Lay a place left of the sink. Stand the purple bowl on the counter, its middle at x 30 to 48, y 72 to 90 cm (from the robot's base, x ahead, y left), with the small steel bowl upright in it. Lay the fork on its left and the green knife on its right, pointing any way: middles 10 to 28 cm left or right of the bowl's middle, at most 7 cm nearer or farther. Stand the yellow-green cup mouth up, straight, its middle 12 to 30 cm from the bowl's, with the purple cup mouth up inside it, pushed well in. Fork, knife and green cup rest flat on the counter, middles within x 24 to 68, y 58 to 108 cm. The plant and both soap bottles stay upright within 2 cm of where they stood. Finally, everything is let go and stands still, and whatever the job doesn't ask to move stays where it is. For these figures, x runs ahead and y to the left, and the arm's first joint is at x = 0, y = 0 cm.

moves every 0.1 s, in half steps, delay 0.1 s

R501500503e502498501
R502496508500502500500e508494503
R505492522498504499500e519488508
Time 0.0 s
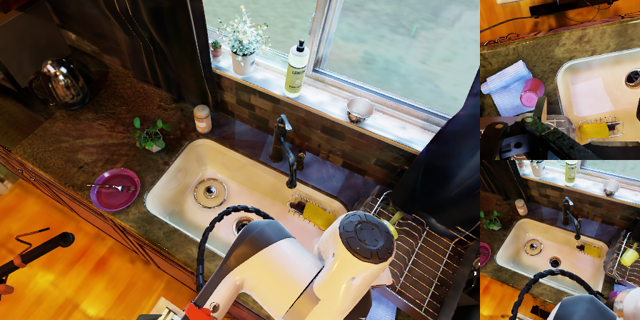C557 R540677281500600501426500567090e455626198

R506486538498508499500e532480514
R511478557498512499500e548470522
R515470576497514498500e563460532
R517466595497516498500e575454542
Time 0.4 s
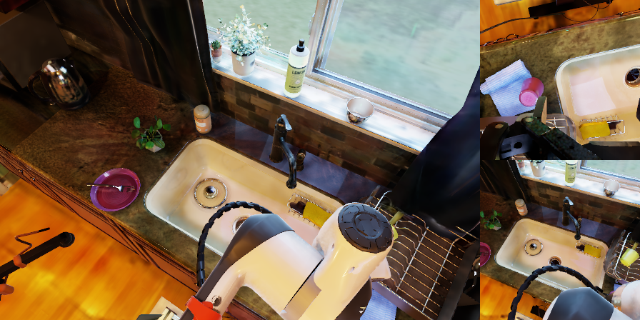C557 R540677284500600500428500570090e458625199

R518466612496520495500e584450555
R514466629494522494500e589448568
R510468642494524494500e593448584
R503472657493524493500e593450599
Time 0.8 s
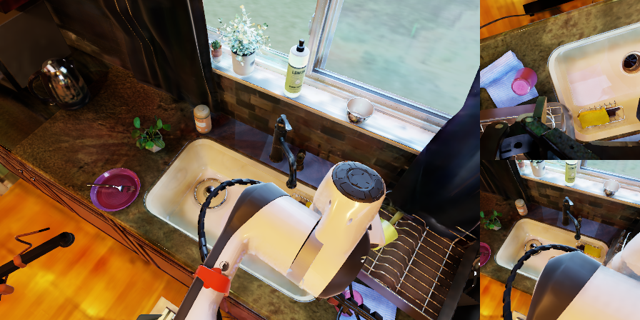C557 R540673301501600499436501576090e469618206

R494476670494526491500e592454615
R481482683492528490500e587460631
R465490697493530488500e578468644
R447498706494530487500e567478658
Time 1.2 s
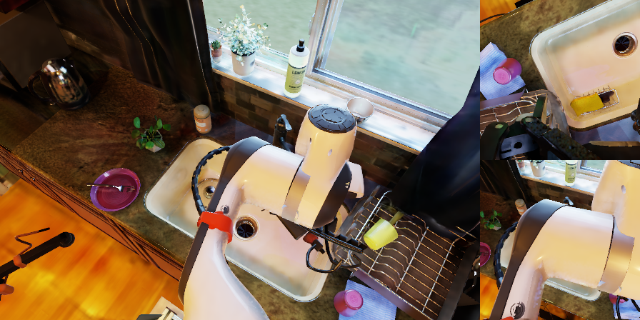C557 R536671322504600497444504583090e479613218

R428508713497530486500e553488668
R407520716498530484500e536500676
R385530716501530484500e518512681
R362540711502530482500e500526684
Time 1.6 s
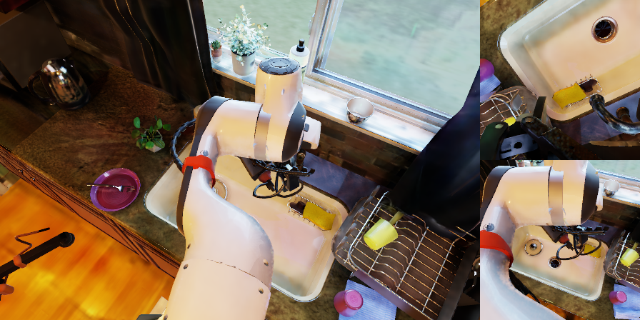C557 R523674351508600495456508590090e487611239

R341552704504530483500e482540682
R318562694505530484500e465552678
R301572681508530484500e445566672
R286582664511530483500e424576661
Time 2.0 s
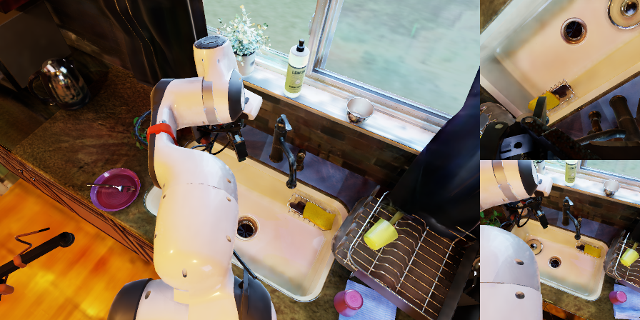C557 R491685382515599495471509595090e483617265

R276590643514528483500e409588646
R268596621515528484500e399596630
R264600599515526484500e391604613
R262604576516526487500e384612597
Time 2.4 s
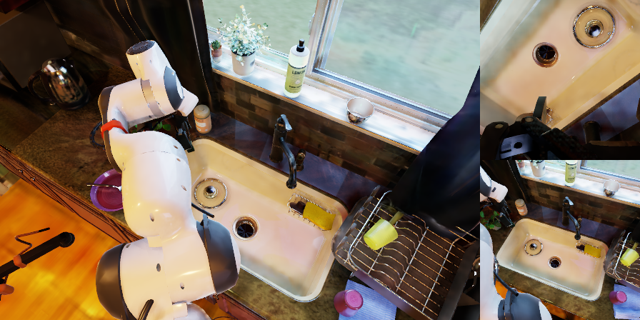C557 R453701397521598498484505599090e470628283

R265608557518524488500e384616579
R271608537519522489500e383618562
R282606520520520491500e387618546
R293604503522520493500e394616531
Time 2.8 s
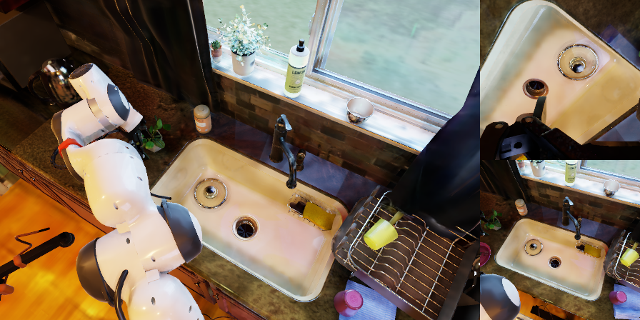C557 R416719400525597502494500600090e453642292

R309598493520518494500e401612519
R326590485519516496500e410606510
R344582479518514498500e420600502
R367572478518512498500e432592498
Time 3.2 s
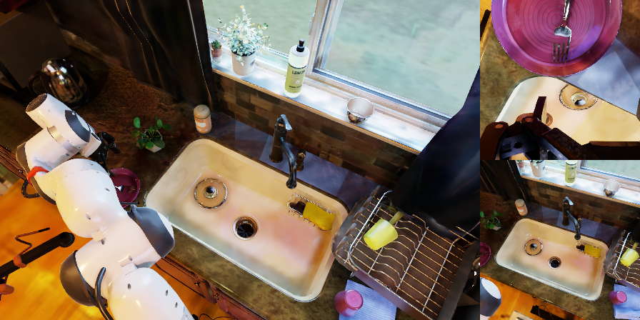C557 R387735393528596506501493600090e440655293

R387562479517512499500e441580495
R410550484514510500500e454568494
R432534491512508500500e464556496
R456520502510506499500e477542499
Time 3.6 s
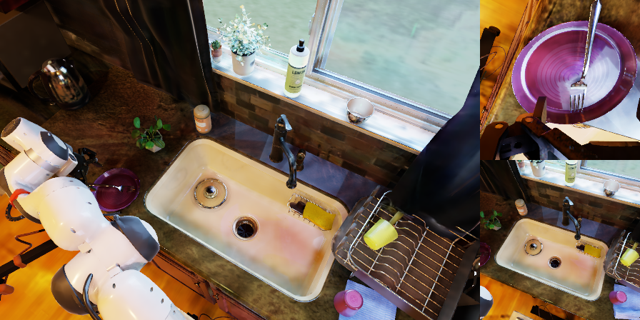C557 R372745387529595510505488599090e432664292

R476506511509504501500e487528501
R490498512507504500500
R496492514506504499500
R497492512504502501500
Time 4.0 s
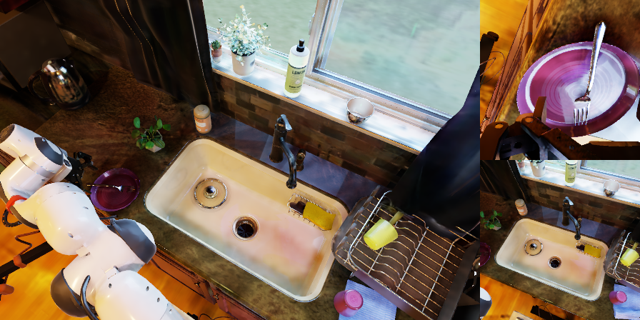C557 R369747387529595511506487599090e430667292

R498494511
R497496508
R498498506
R499498504
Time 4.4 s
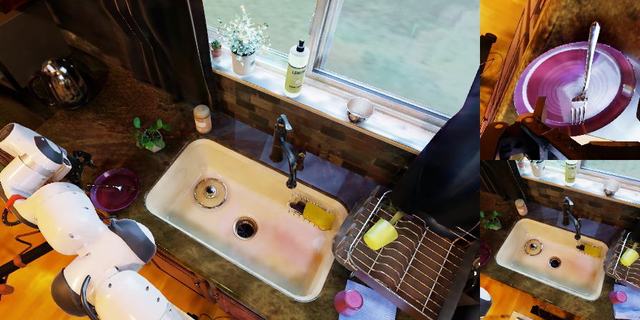C557 R369746388528595512506486599090e430668292

hold
hold
hold
hold
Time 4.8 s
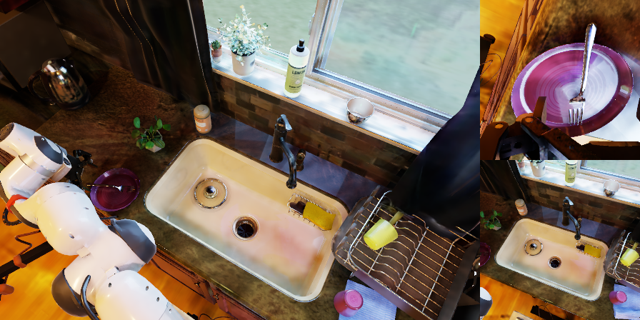C557 R369746389528595513507485599090e430668292

hold
R504518501501502498460
R508538505501504498460
R512558510500504500460
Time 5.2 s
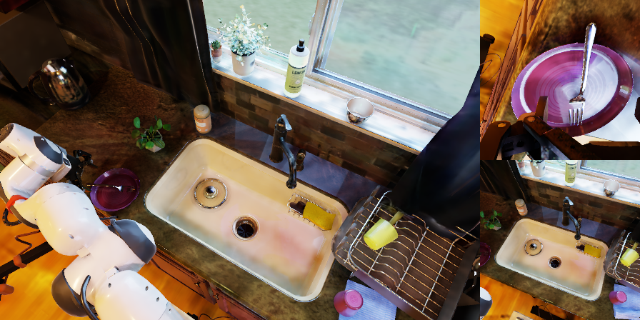C557 R369747389529595513507484599082e430669292

R513570516500502500460
R512568518501500503464
R511562517501500503474
R511552517501500506485
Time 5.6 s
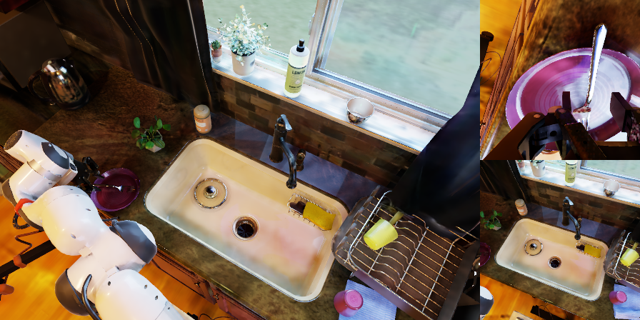C557 R371756389531594512508485598040e430673293

R510544514501500506495
R508530510
R506518506
R503508502
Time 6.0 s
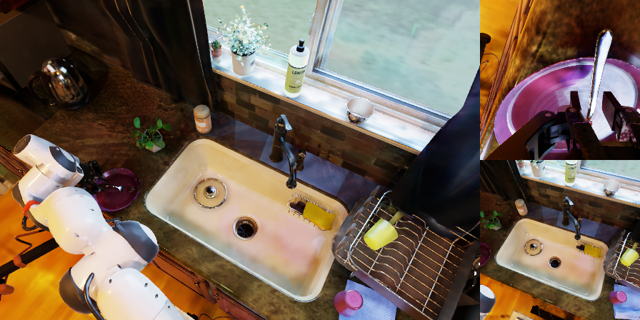C557 R373762391531594513508484598030e430675294

R502504501
R502504501
R502504501
R504502501
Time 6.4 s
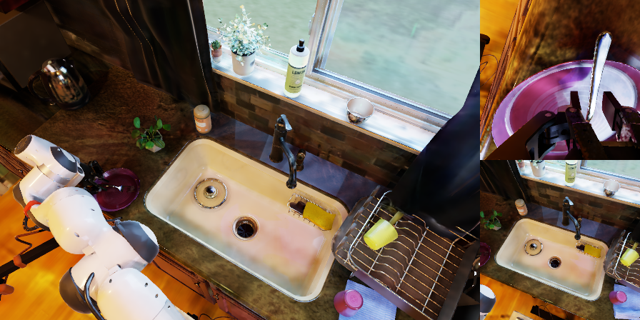C557 R372763391530594513508484598030e430675294

R504500498
R503496495
R500494493
R498494492
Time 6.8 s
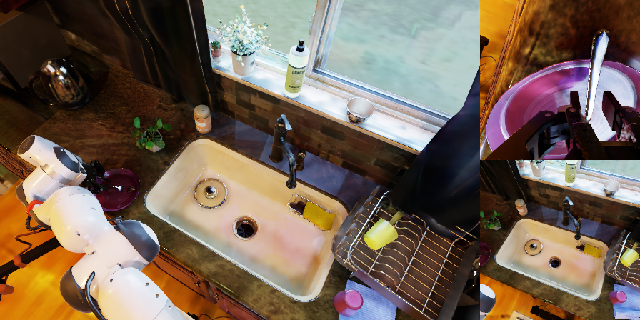C557 R373763392529595513509484598030e430675295

R499496494
hold
hold
R501504503
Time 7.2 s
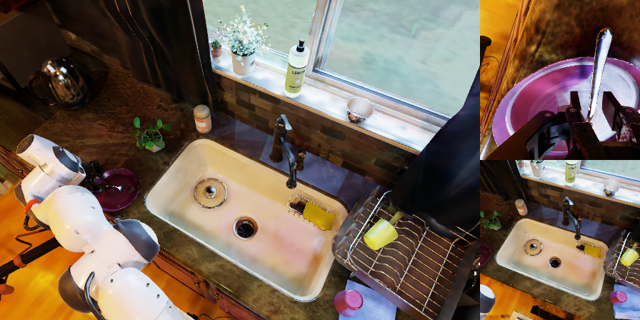C557 R373762391529595513509484598030e430673294

R501504503
hold
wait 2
R499502502500500500470
R499502502500500500470
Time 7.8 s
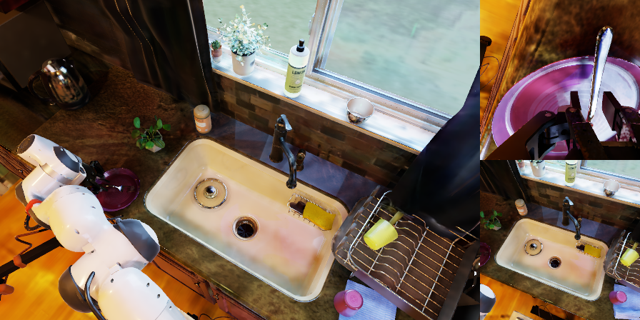C557 R373763391529595512509485598027e431673294

R499502502500500500473
R499502502500500500483
R499502502500500500492
R499502502500500500492
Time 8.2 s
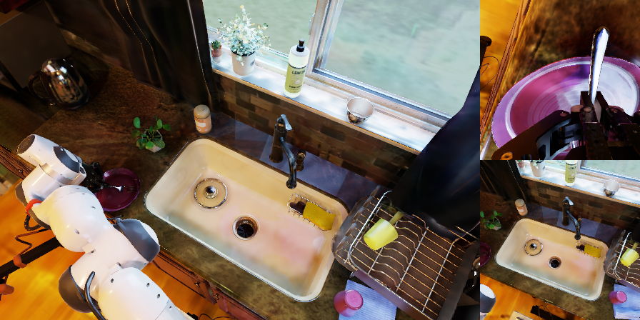C557 R373763391529595512509485598009e431673294

R499502502500500500492
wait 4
R499476502
R497452501
R499438502
R502430497
R507442493
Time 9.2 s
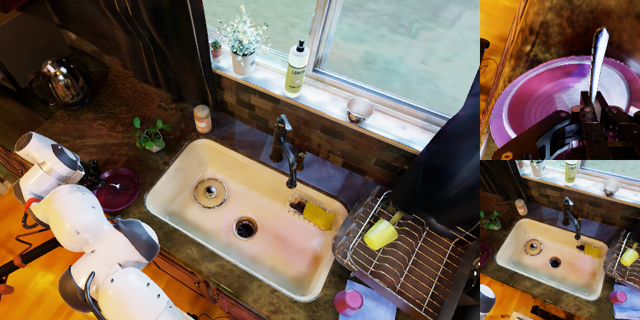C557 R372759392528595514509483598008e431673294

R509458489
R510474488495498497492
R510482488495498497492
R510484488495498497492
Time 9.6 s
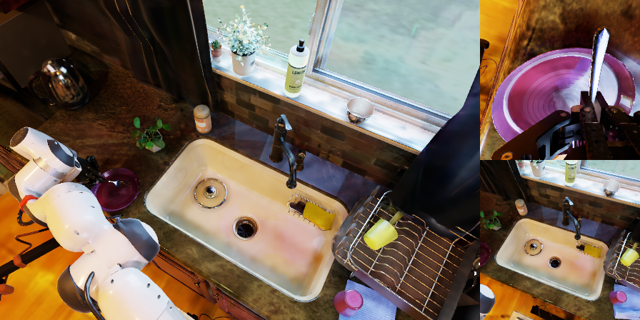C557 R372755393527595514510483598008e431671294

R510484488495498497492
R508484488
R505488492
R503492492
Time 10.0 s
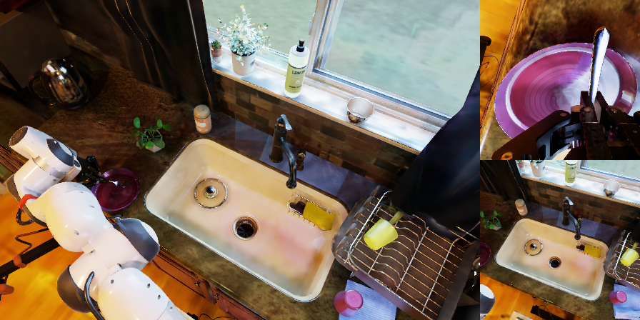C557 R373753392528595513509484598008e431671294

R502498494
R502504497
R502506497
R501504498
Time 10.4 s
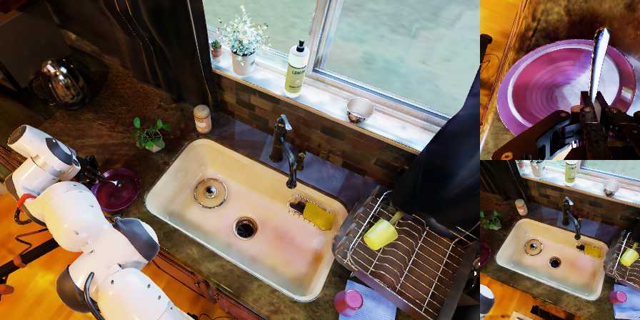C557 R373752392529595512508485598008e431670294

hold
hold
hold
hold
hold
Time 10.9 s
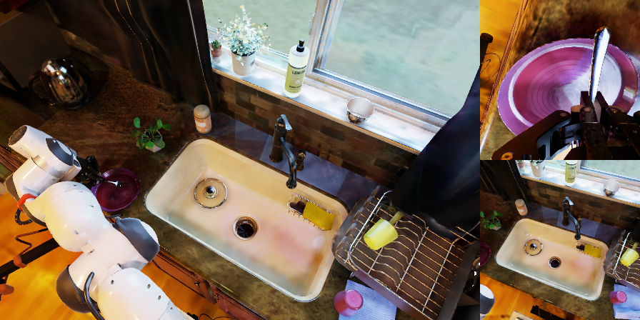C557 R373753391529595512508485598008e431670294

hold
R475496510501490498492
R456492517503484499492
R452492519503482499492
R440500526507464497492e478610507
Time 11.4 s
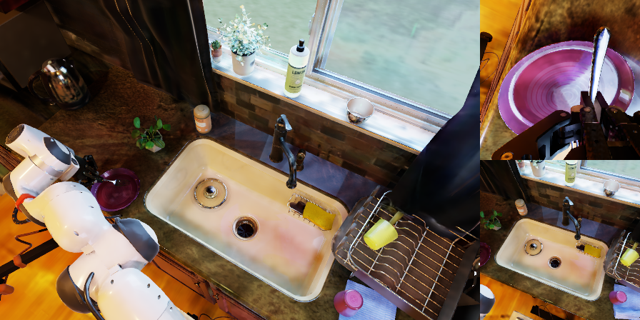C557 R370750392528595513503485599008e430672294

R434510531508444495492e478578500
R436516532509428494492
R437516535512420496492
R444516535513416494492
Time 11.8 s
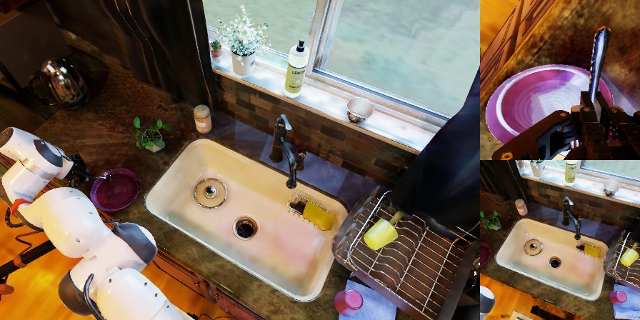C557 R360751395522595523472484595008e428676293

R456514527513414492492
R465508518511412490492
R466506511510412492492
R470504506507412493492
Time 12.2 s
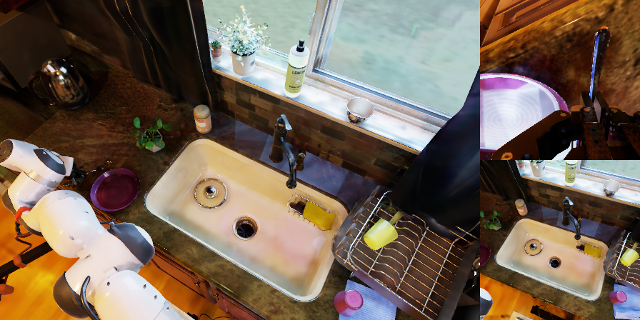C557 R352754399511593536434480572008e429672292

R472506506507414493492
R474506507507414493492
R473508509507412493492
R469510511509412494492
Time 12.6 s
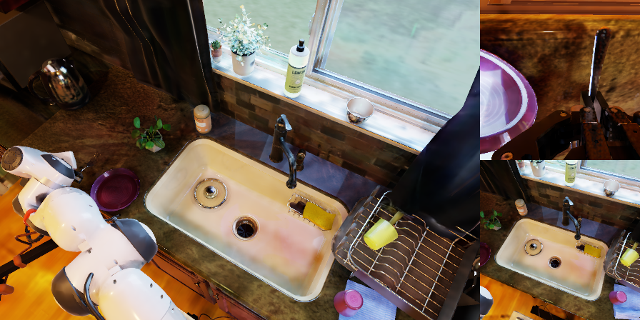C557 R347755400498592540411480541008e431667293

R468512513509412494492
R467518517508418495492
R468522520509424497492
R470534528508442498492
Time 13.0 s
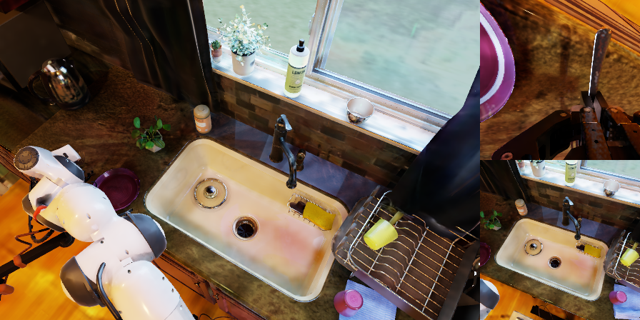C557 R342756400483591537402482498008e435667296

R473546535508458498492
R475554541507476500492
R475556546508488503492
R482544543507496504492
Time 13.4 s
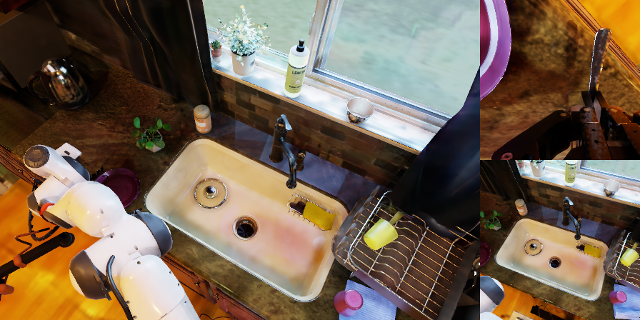C557 R338761400476591533404484476008e437672299

R488530540506498502492
R491516535506500502492
R494508532506500502492
R496508528
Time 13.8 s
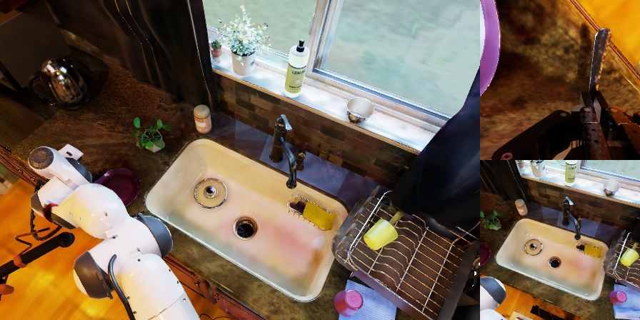C557 R337764402475591534405483475008e436678300

R498510525
R499508523
R497498522
R498492518
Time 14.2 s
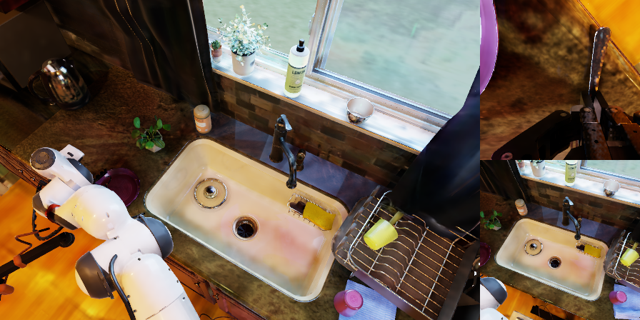C557 R337766404475590534405483474008e436680300

R500492512
R500492507
R499492504
R499492502
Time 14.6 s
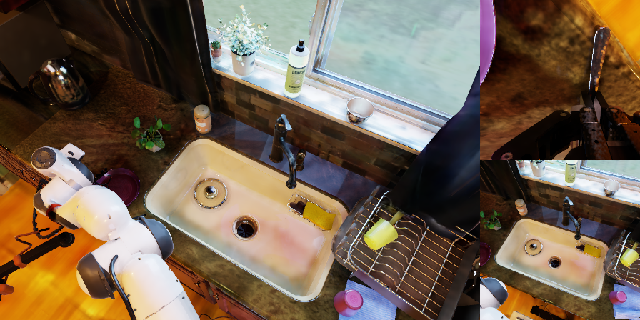C557 R337766405475590535405483475008e435682301

R500492500
R500492500
R500492500
R501494498
R501494498
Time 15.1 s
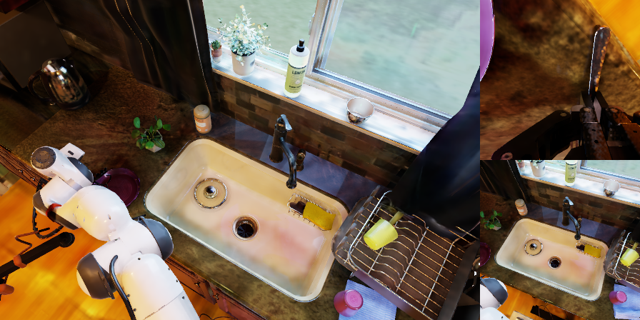C557 R337765406474590536405483475008e435683300

R501496498
R501496498
R503496499
R503496499
R503496499
R503498499
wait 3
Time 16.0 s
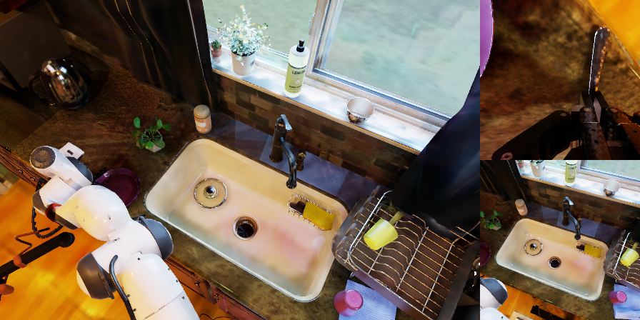C557 R337765406475590536405483475008e435683300

hold
R502500497500500500517
R501500498500500500517
R501500498500500500517
R502502497500500500507
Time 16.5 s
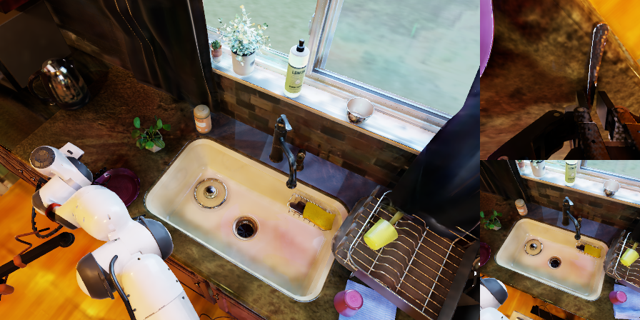C557 R337764406474590536405483475025e435682300

R502502497
R501502498
R502502501
R502500501
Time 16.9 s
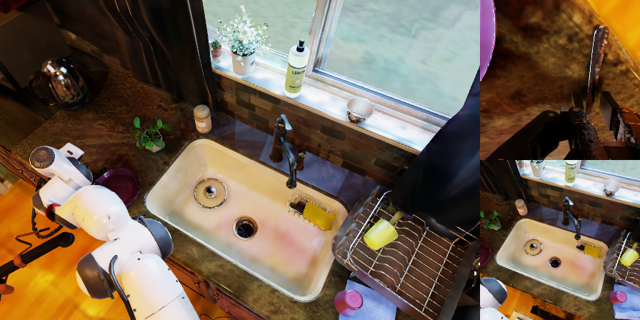C557 R337765405475590535405483475025e435682300

hold
hold
hold
R504478493
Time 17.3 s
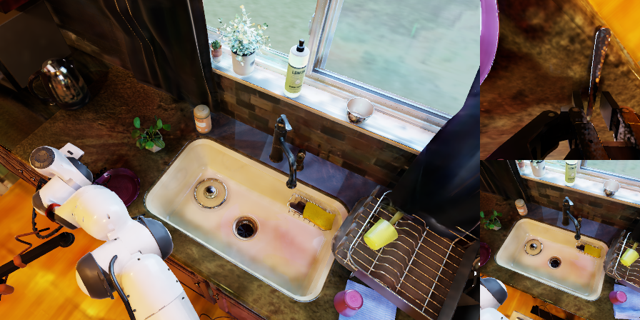C557 R337765405475590535405484475025e436680300

R510456485
R541430470500500500500
R572412459499498497500
R620428454499494494500
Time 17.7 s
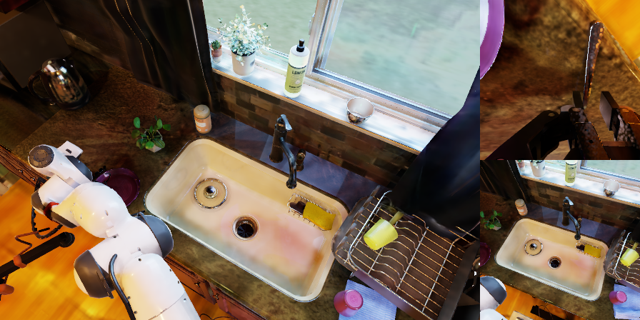C557 R339758404474589536405483473025e439671300

R656452451498490492500
R675478444498486489500
R680500433496480488500
R648504434498480489500
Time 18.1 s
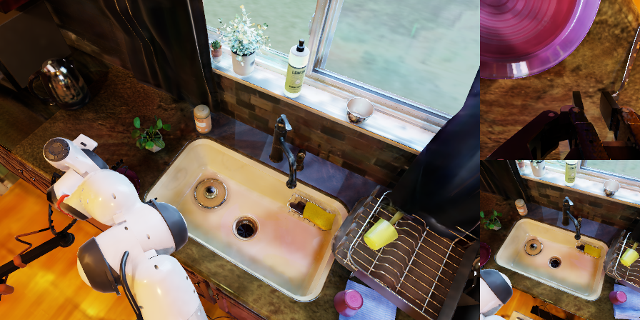C557 R364751402477590536405488470025e451652298

R619494442498482492500
R576486454499484494500
R542482465501486498500
R510482478502490501500
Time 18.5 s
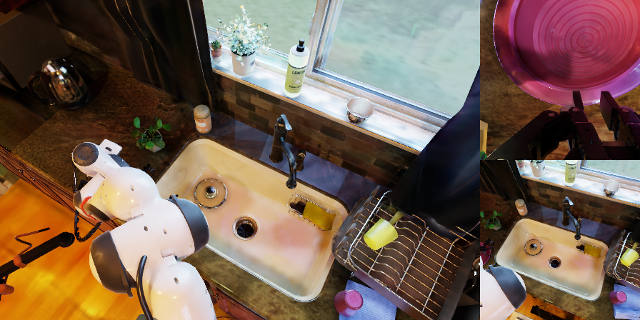C557 R382752396480592534407492465025e461642295

R492486487501492503500
R482488495501492503500
R478488500502494504500
R480488506502494504500
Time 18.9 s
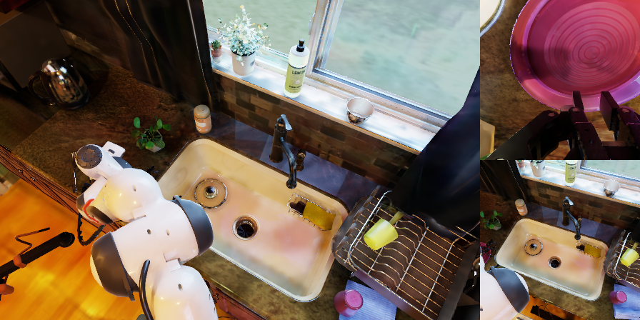C557 R383752394480592533407493464025e463639294

R480488506502494504500
R484490506
R487492508
R492496509
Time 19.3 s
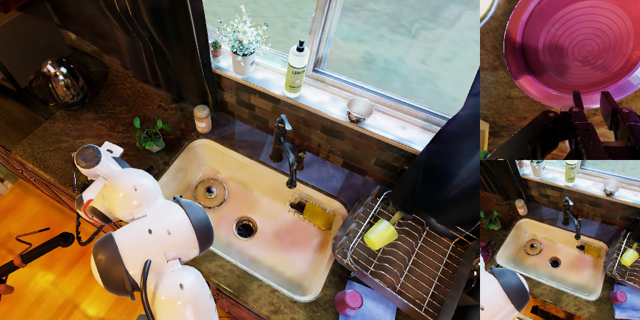C557 R382750394478592533408492461025e463639294

R495498508
R496500507
R497502505
R497504505
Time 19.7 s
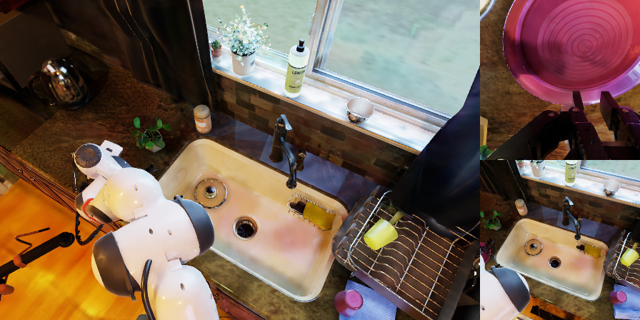C557 R381750394477591534408492461025e463639294

R496506502
R496506502
R497506501
R497506501
hold
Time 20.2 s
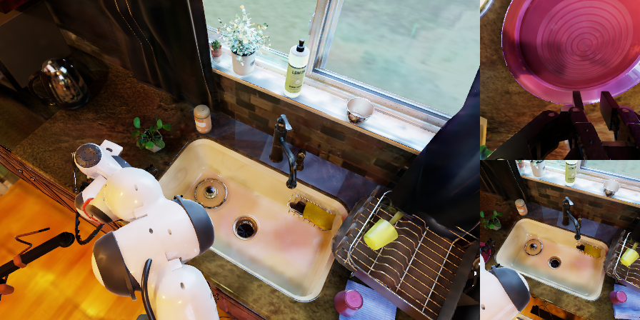C557 R381750395477591534408491461025e463639294

hold
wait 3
R496520507
R492542516
R487560523
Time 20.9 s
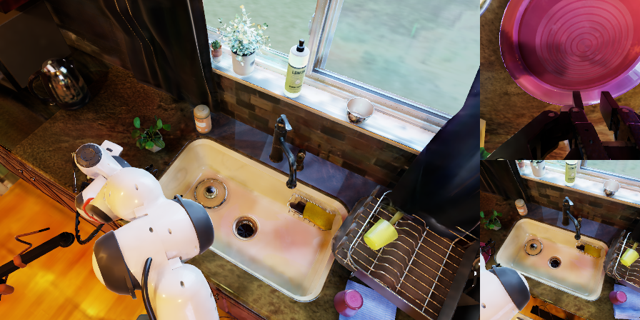C557 R380752395477591533408491461025e462641296

R483570530
R478564534
R475556539
R471536541
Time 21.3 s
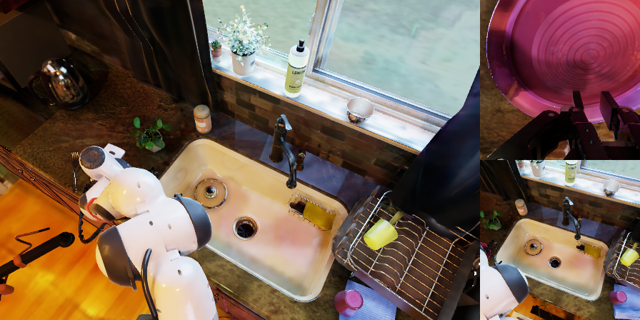C557 R379761398477592531408490462025e460648300

R467518543
R467506543
R468502541
R465502546
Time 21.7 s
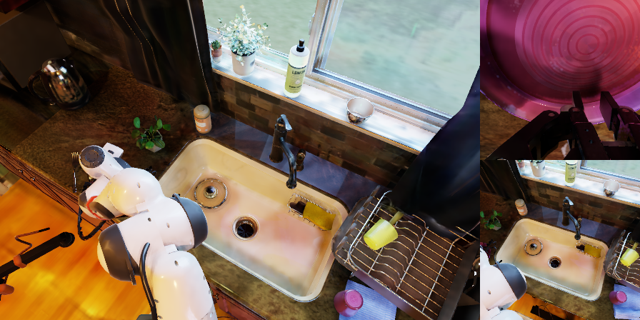C557 R374763402476591532408489461025e458653303

R458504549
R450506555
R445508559
R438510562
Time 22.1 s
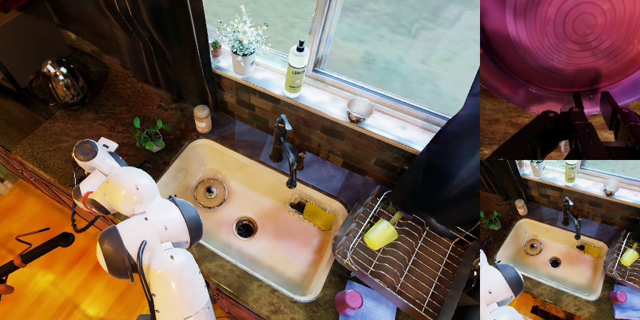C557 R369763408477591533408491461025e454660305

R435510563
R441510557
R448510550
R464508536
